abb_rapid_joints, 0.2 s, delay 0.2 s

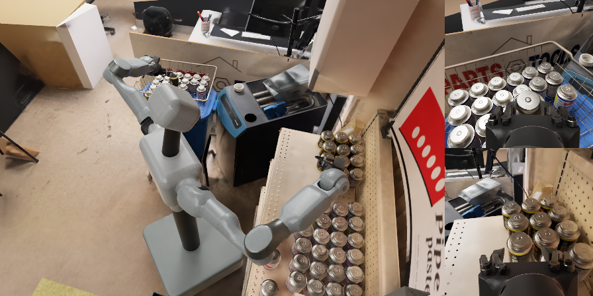R joints 79 21 -100 81 79 -42 -43, 625 -336 148, 60 50 -62, 64 -77 0, 69. L joints 34 25 40 -73 -112 13 18, 328 840 -73, 64 31 -70, 45 -89 2, 44. Camera -179 -770 1267, 29 53 -80, 87 -49 0
T_ROB_R: MoveAbsJ [79.1,20.7,-100.2,81.0,79.2,-41.6,-42.7], vmax, fine, tool0;
T_ROB_R: g_MoveTo 69.0;
T_ROB_L: MoveAbsJ [34.2,25.4,40.1,-73.5,-112.4,13.5,17.8], vmax, fine, tool0;
T_ROB_L: g_MoveTo 44.5;

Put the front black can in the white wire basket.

T_ROB_R: MoveAbsJ [74.8,23.3,-100.0,80.6,83.0,-38.4,-38.6], vmax, fine, tool0;
T_ROB_R: g_MoveTo 68.5;
T_ROB_L: MoveAbsJ [34.2,23.1,44.4,-74.3,-112.9,9.0,16.7], vmax, fine, tool0;
T_ROB_L: g_MoveTo 0.0;
